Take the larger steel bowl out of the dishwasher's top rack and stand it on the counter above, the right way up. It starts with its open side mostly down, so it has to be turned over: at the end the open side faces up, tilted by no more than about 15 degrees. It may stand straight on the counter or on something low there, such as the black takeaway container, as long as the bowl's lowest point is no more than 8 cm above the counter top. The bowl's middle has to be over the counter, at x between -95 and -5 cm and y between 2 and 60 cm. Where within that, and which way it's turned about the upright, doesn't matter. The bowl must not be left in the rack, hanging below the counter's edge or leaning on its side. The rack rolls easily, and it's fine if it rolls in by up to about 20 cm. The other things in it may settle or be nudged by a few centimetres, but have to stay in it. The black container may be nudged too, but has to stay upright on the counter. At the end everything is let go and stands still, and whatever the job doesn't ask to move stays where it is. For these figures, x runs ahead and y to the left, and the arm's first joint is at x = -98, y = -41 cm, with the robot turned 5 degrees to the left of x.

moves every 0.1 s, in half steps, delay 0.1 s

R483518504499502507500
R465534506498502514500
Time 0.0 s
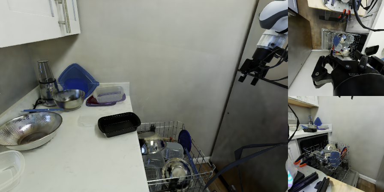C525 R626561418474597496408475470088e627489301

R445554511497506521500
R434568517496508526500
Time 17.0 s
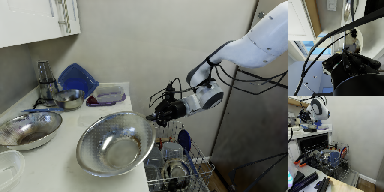C525 R505585370413500451500600502002e603495335

R472544483483496520498
R478544491487496518498
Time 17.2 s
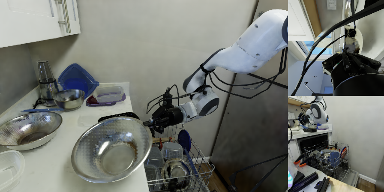C525 R503590368413497451497600499002e599497340

R483542495488498516498
R489524498490498515498
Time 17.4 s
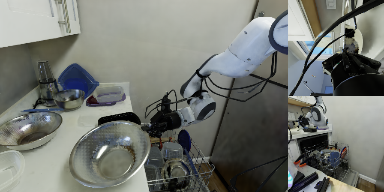C525 R502595368413495451495600498002e596500344

R490518496491498513498
R493510496491498513498
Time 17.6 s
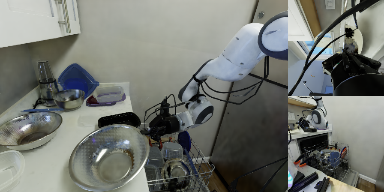C525 R501598368413493450494600496002e594502347

R493510496492500512498
R495514496494500510498
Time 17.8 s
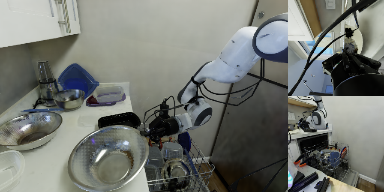C525 R501599368414491450492600496002e593504349

R497512495495500509498
R498516496495500506498
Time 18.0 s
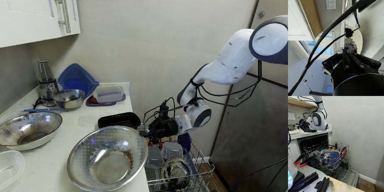C525 R500600368414490451491599495002e592505350

R498518496496500505498
R498520496496500505498
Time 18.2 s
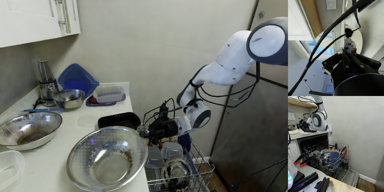C525 R500601368414489451490599495002e592506351

R500522494496500505498
R500518494
